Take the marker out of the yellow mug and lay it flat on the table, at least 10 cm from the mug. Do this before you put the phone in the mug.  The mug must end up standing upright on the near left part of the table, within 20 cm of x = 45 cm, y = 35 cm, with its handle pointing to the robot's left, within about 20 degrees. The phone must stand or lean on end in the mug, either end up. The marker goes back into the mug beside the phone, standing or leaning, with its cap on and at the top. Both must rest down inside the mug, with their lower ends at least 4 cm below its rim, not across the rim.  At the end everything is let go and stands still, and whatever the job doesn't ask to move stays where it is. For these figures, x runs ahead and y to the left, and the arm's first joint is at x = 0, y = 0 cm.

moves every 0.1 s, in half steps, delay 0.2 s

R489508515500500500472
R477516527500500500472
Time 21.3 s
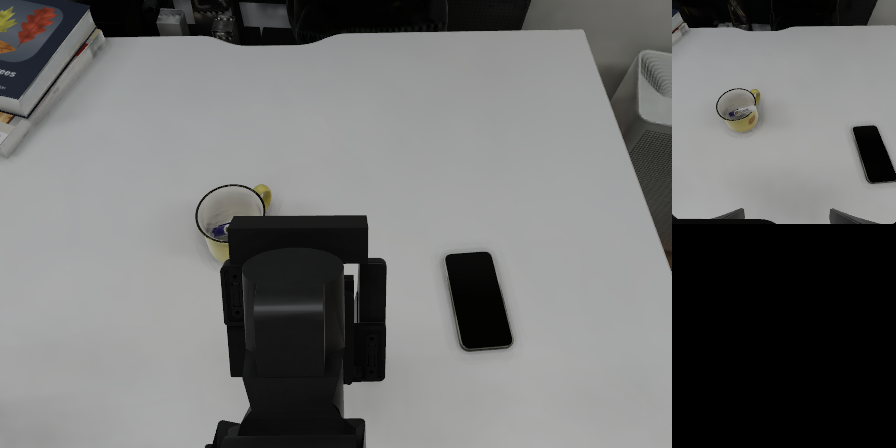C559 R497629303500564577600499501074

R462530544498502500486
R458546552492504498507
R457552558492508496500
R459548558494510496500
R459542558496512494500
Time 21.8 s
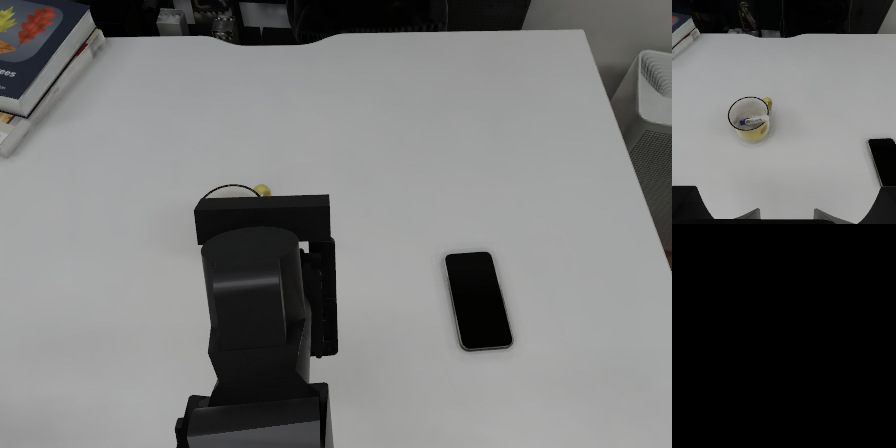C559 R489631310497562578600499505045

R459540558496514494500
R459542560496514492500
R459544560496516492500
R459544560496516492500
R459544558498516490500
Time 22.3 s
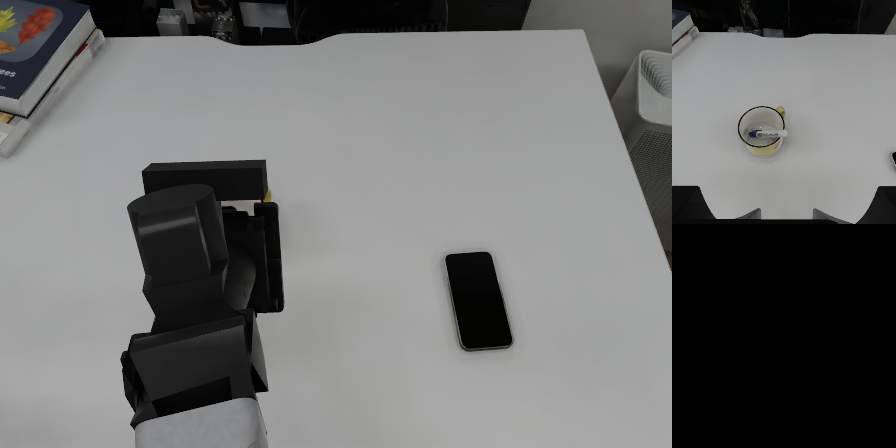C559 R478637322500563578600497502045

R457544558500516490500
R457546558499516488500
R459550558497518488500
R461552558497518486500
R462556556499518486500
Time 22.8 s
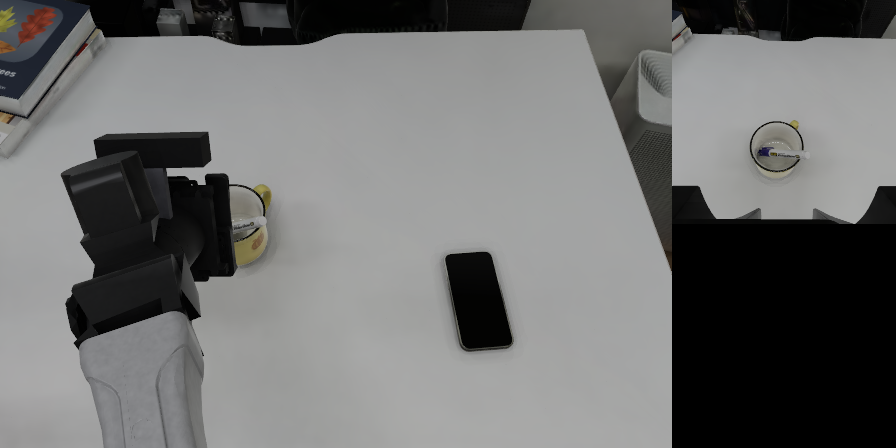C559 R465643335508562578600491496045

R464562552497518484500
R466568550497518484500
R472568545497516484500
R485560531497514486500
R495556524495512488500
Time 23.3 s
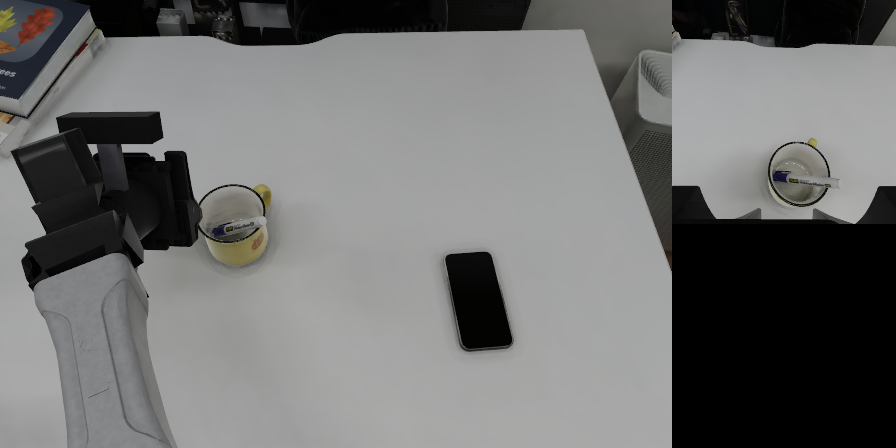C559 R456650346517559579598486490045

R499552522495512488500
R497552522496510490500
R497554514496508490500
R498554508494506490500
R500550508494506490500
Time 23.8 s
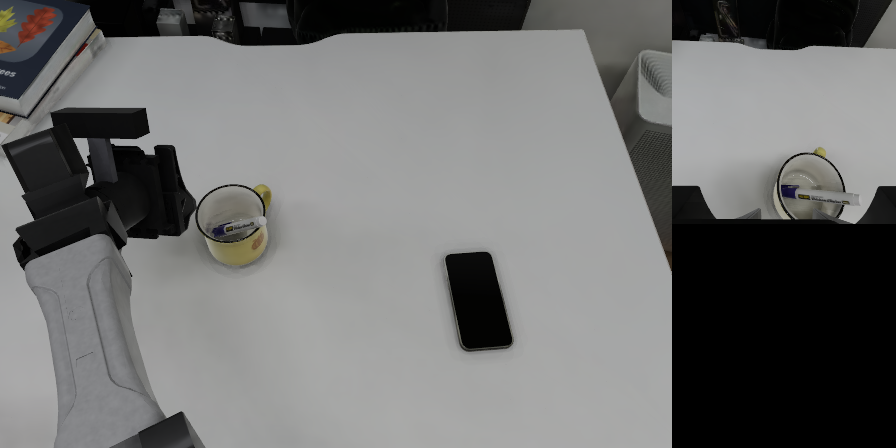C559 R453655352524557579597482484045

R502546510494506492500
R502548508494504492500
R504550508494504492500
R504552506494504492500
R506546504494504494500
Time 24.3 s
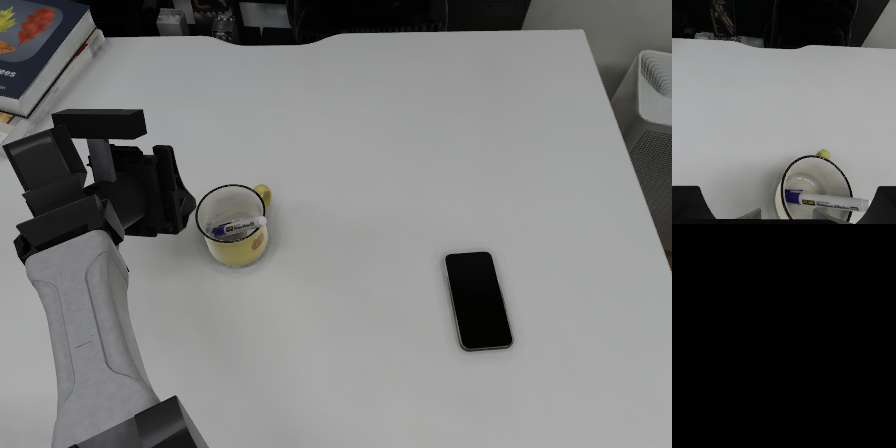C559 R452658355526556578596480483045

R506540502494502494500
R504534502494502494500
R504534502494502494500
R504536502494502496500
R506540500494502494500
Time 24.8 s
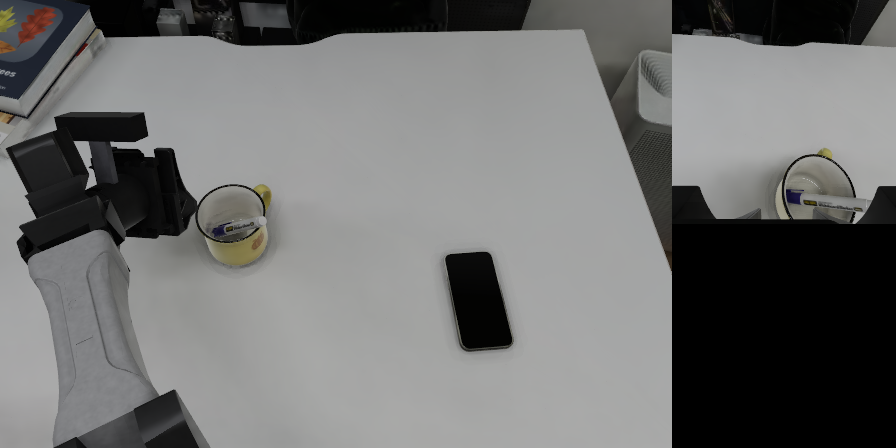C559 R452659355526556578596479482045

R506538498494502494500
R504526498496502496500
R504512498
R502504498
hold
